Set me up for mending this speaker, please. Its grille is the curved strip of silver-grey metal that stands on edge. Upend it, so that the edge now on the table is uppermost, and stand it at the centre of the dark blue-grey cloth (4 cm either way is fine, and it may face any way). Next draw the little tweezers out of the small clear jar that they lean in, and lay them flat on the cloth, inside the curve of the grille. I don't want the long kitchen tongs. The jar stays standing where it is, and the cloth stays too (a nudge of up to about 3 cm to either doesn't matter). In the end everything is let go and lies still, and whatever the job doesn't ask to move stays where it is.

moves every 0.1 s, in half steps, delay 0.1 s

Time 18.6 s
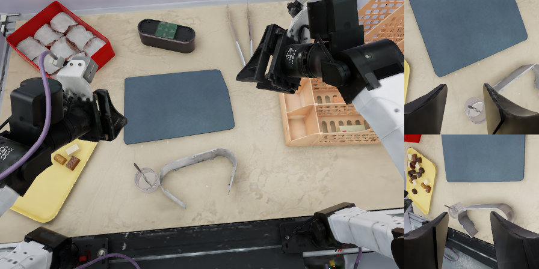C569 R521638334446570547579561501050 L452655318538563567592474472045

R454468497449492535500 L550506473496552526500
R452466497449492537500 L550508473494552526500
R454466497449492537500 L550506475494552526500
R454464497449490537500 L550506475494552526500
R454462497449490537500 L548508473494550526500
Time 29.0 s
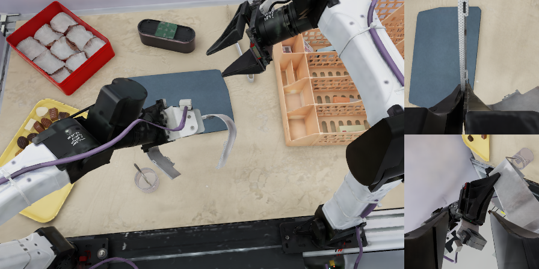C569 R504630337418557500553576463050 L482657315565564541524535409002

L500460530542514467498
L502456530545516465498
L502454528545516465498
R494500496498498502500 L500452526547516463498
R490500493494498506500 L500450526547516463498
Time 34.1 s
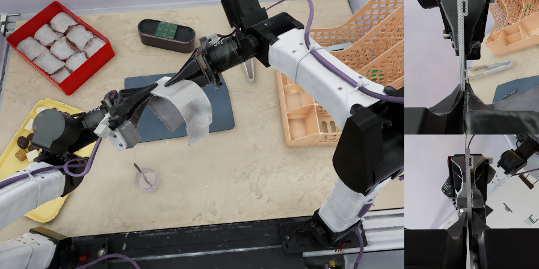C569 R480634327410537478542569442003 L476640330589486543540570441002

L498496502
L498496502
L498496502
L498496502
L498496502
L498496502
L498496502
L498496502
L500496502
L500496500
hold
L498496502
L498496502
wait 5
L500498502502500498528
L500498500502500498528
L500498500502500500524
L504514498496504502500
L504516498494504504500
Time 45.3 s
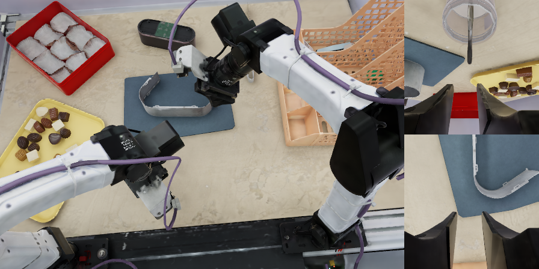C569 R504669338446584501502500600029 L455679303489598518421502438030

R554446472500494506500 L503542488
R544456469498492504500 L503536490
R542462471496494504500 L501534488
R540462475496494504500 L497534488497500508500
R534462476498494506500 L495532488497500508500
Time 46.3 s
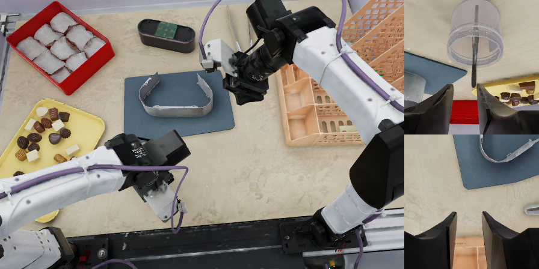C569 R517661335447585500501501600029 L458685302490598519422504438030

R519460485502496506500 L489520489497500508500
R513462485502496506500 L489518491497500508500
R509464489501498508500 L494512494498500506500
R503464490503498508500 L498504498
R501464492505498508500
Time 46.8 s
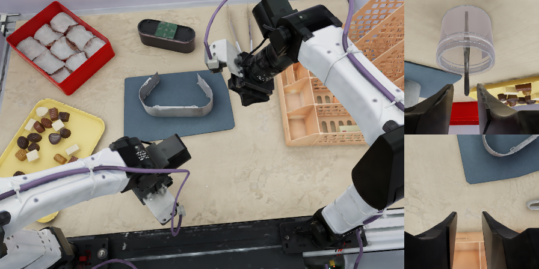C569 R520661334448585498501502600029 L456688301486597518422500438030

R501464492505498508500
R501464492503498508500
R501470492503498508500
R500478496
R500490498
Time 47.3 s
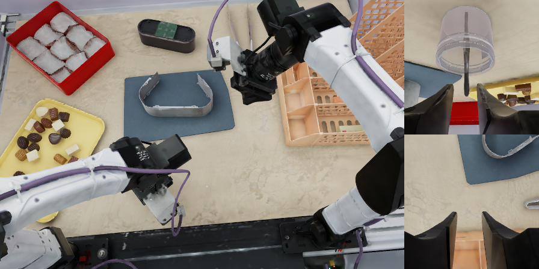C569 R520657334445583500501500600029 L456688301486597518422500438030

hold
hold
hold
R500502504
R500502504
R500504504
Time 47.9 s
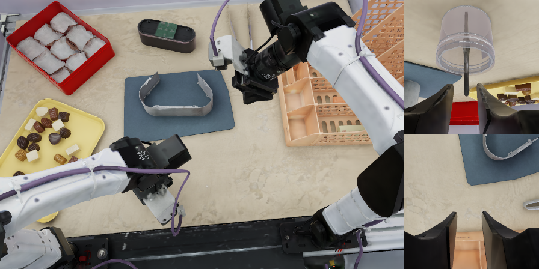C569 R520656333444583500500500600029 L456688301486597518422500438030

R500504502
R500504502
R500504502
R500504502
R500504502
R500504502
R500504502
R500504502
R500504502
R500504502
R500504502 L502498500500500500494
L502498500500500498494
L502498502500500498488
L502500502500500498488
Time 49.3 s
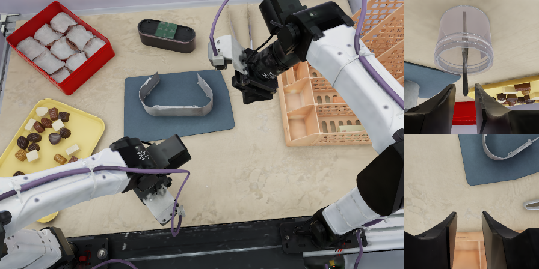C569 R520656333444583499500501600029 L456688300485597517422499438023

L502500502500500498488
L502498502500500498491
L502498502500500498493
L502498502500500498494
L502498502500500500495
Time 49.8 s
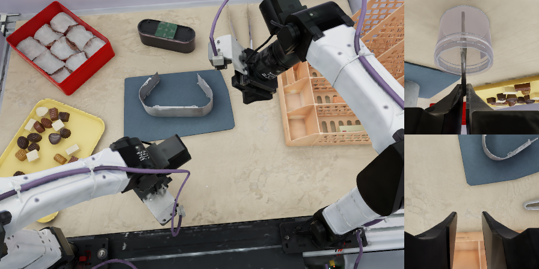C569 R520656333444583500500500600029 L456688300485597517422499438005

L502498502502500500495
hold
L493488508500500500504
L489478511
L485452517
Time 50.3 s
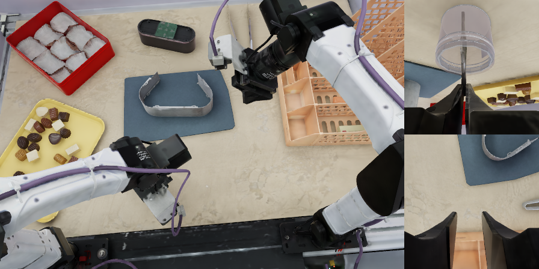C569 R520656334444583500500500600029 L457687301486597518422500438004

L481430521
L481412515
L479404507
L478422496496502506500
L477440490493502508500
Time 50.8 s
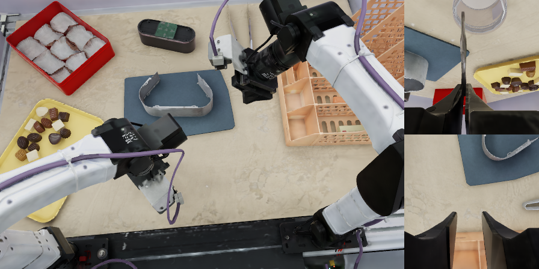C569 R520656334444583500500500600029 L457674306489597520422504438004

L477468488493500508500
L479484488494500506500
L483492491496500504500
L486494495
L492494497
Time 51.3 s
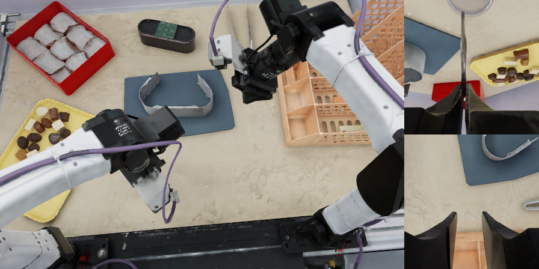C569 R520656334444583500500500600029 L455668305485597518422499438004

L492494497
L494494498
L496496498
hold
hold
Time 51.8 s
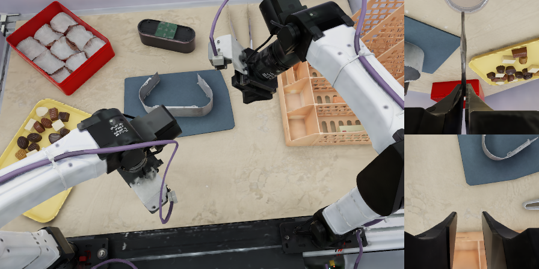C569 R520656334444583500500500600029 L454667305486597518422500438004

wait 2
L505504508498496498500
L509504517496492496500
L516506533495486490500
L525512546491480487500
L532520558487474483500
L541522569485470479500
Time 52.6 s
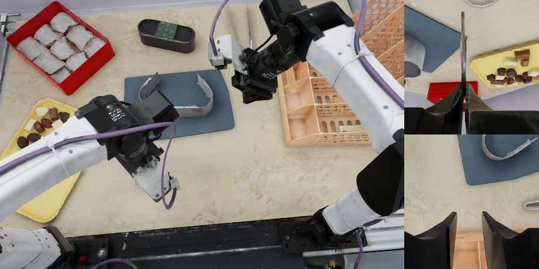C569 R520656334444583500500500600029 L455667309489598514426502432004

L547522575484464473500
L551524578484462471500
L553524578484460469500
L553526574482460469500
L553526572480458467500
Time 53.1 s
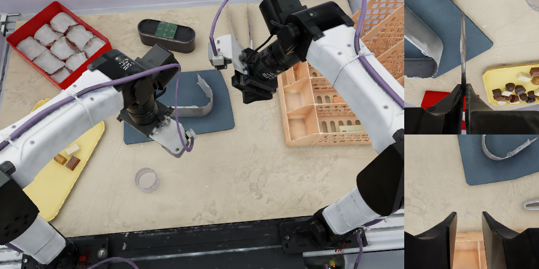C569 R520656334444583500500500600029 L461669325502600505443506418004

L551526570480458469500
L549526568478458468500
L550528566476458468500
L552528566474458468500
L552530566474456468500
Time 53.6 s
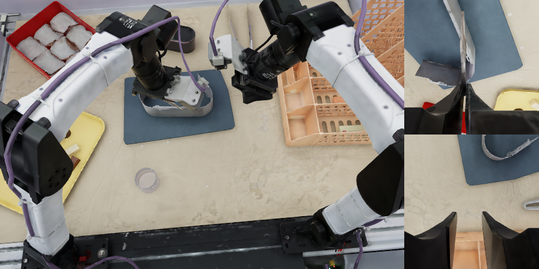C569 R520656334444583500500500600029 L469671342521598501466508406004

L546550553474460470500
L541570541476466474500
L531562518479476481500
L529568512487484487500
L527566510495490488500
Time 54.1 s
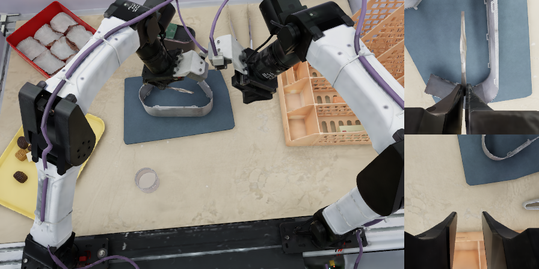C569 R520656334444583500500500600029 L473680351533594495486499401004

L525562510499494490500
L520570503496496494500
L518560505499496492500
L518560505498498494500
L516560501496498494500
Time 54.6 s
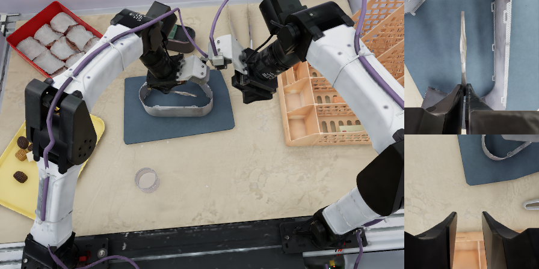C569 R520656334444583500500500600029 L475688352535594495489499401004

L516552503498498494500
L514552501498498494500
L512552499496498496500
L512548499496498496500
L512546501496498496500
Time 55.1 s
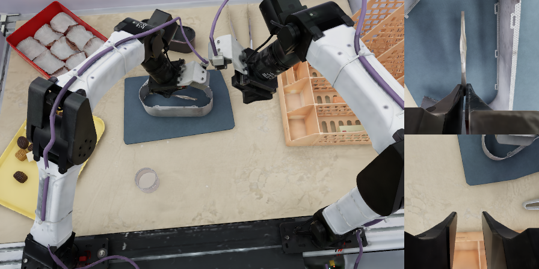C569 R520656334444583500500500600029 L475692353535593496489500401004

L510548497494498496500
L510546495494498498500
L509542493494498498500
L508536495494498498500
L509536493494498498500
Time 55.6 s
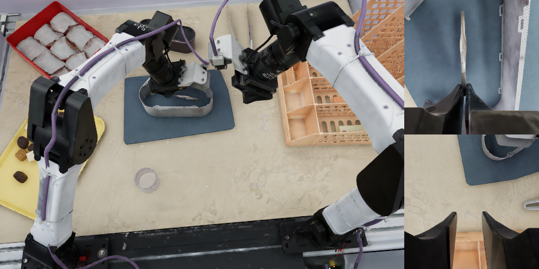C569 R520656334444583500500500600029 L475694353536593497489501401004

L509532493494498498500
L509532493494498498500
L509530493494498498500
L508522495494498498500
L506508498
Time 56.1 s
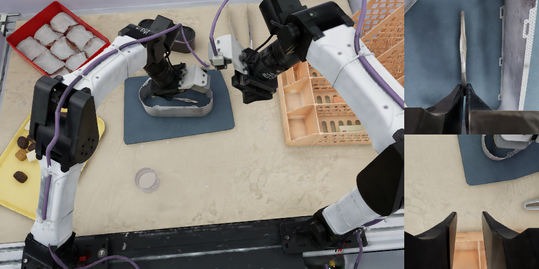C569 R520656334444583500500500600029 L476698353536593495489499401004

hold
hold
hold
hold
L500498502502500500516
L500498502502500500516
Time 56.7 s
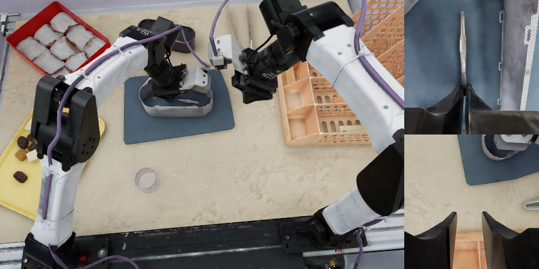C569 R520656334444583500500500600029 L476698352537593494490498401005

L500498502502500500513
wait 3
L498486500
L498474500
L498450500
L498426500
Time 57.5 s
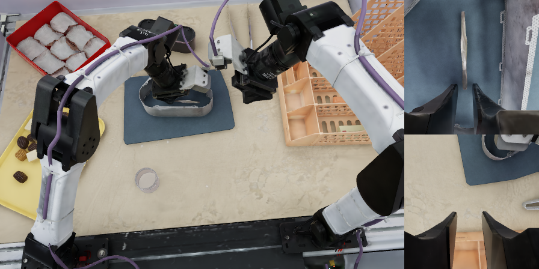C569 R520656334444583500500500600029 L476698352537593495490498401019

L496394504
L492374499
L486376493
L481386485
L477416478492500503500
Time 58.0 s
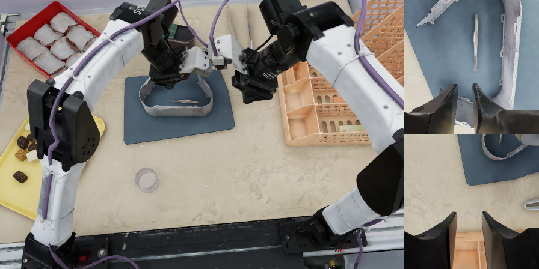C569 R520656334444583500500500600029 L478681356539592499490503401019

L476442474490500505500
L478476476487502507500
L482496477487502507500
L487502483492502505500
L489500487494502504500
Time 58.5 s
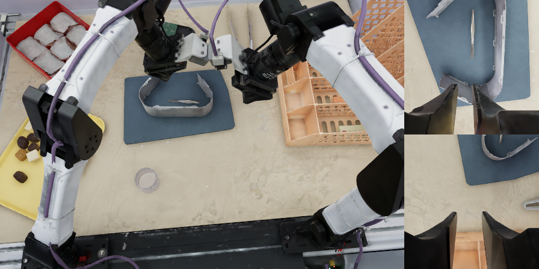C569 R520656334444583500500500600029 L476671355538592497491501400019

L493496491
L492496493
L494494496
L496496500
hold
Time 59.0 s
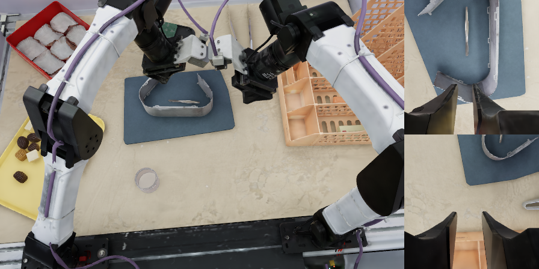C569 R520656334444583500500500600029 L475671353537593495490498400019

hold
hold
hold
hold
hold
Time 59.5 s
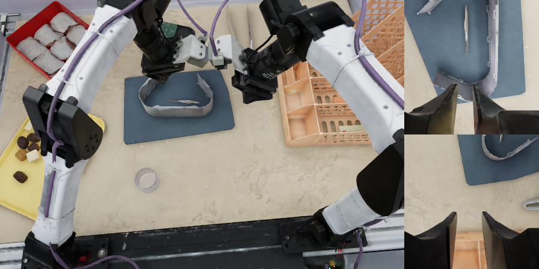C569 R520656334444583500500500600029 L475671353537593495490498401019

hold
hold
hold
hold
hold
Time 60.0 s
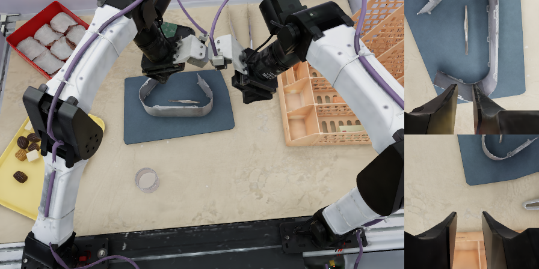C569 R520656334444583500500500600029 L475671353537593495490498401019

hold
hold
hold
hold
hold
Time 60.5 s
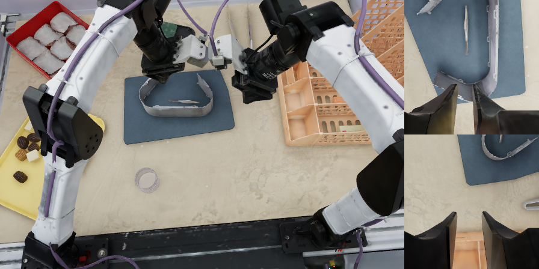C569 R520656334444583500500500600029 L475671353537593495490498401019

done
